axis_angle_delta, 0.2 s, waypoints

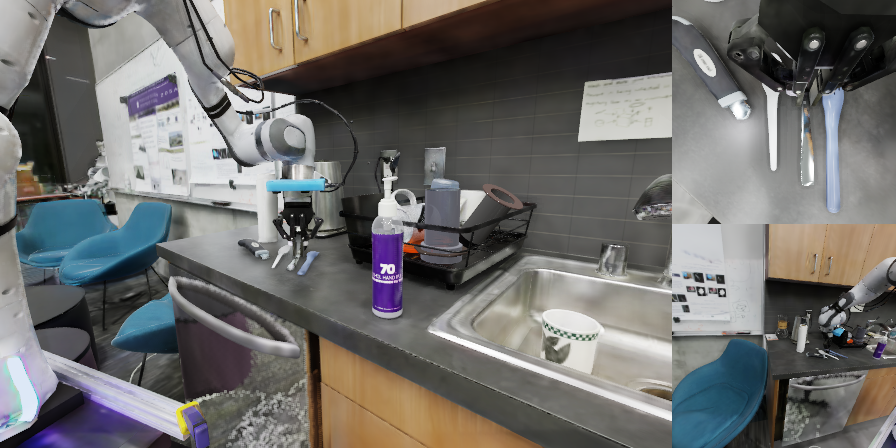R 530 -169 14, -24 -8 -97, 31 -95 0, 16. Camera -172 -570 240, 90 38 -19, 38 -92 -3

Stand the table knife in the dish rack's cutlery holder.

position: -0.2 0.2 0.4; rotation: -0.59 0.64 0.49 0.6; gripper: 0.0
